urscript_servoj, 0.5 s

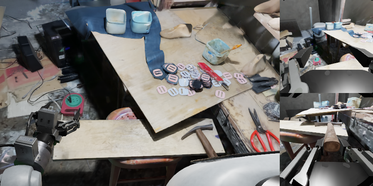R joints -110 73 26 88 11 40 -8, 241 -219 -37, 95 24 -22, 23 -97 -4, 36. L joints 102 -61 -52 -118 -29 6 19, 420 336 165, 93 -26 -27, -27 -96 -1, 98. Camera -10 194 838, 57 -13 -81, -10 -99 9
servoj([-1.9159, 1.2809, 0.4549, 1.5279, 0.1940, 0.7053, -0.1458]) # right
rq_move(162) # right
servoj([1.7806, -1.0593, -0.9057, -2.0522, -0.5109, 0.1008, 0.3395]) # left
rq_move(0) # left

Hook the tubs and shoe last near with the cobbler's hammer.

servoj([-1.9178, 1.2703, 0.4477, 1.5352, 0.1995, 0.6954, -0.1380]) # right
rq_move(255) # right
